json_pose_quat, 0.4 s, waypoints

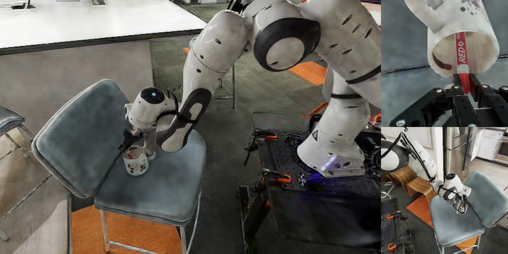R 749 -14 112, 44 -13 -89, 27 96 0, 18. Camera 456 523 750, 4 -74 -67, -100 -8 4
{"arm": {"position": [0.749, -0.014, 0.112], "rotation": [0.235, 0.133, 0.962, -0.033], "gripper": 0.018}}

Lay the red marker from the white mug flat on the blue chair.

{"arm": {"position": [0.752, -0.031, 0.201], "rotation": [0.157, 0.231, 0.960, 0.016], "gripper": 0.000}}
